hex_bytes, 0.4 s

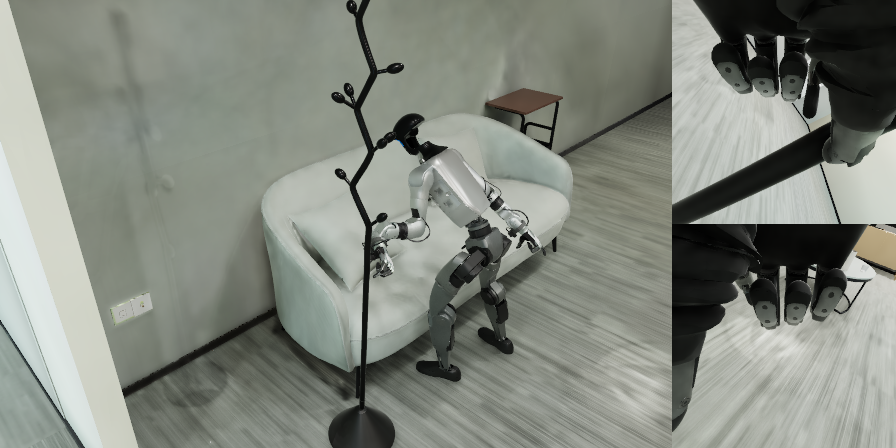R 784 1341 2081, -13 99 11, -86 -17 48, 91, tips -27 -51 133, -35 -166 122, -3 -86 83, 11 -90 81, 23 -97 75. L 85 1115 1630, -73 15 -67, 69 12 -72, 34, tips 2 76 136, 4 126 138, 9 90 84, 21 93 81, 32 98 73. Camera 1915, -1 49 87, 100 3 0

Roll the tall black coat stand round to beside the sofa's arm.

8008008008008008000008008008008008008008008008008008008008008008007F87AB7F489E8018116A37E27A98177D587E810800800800800800800800800800
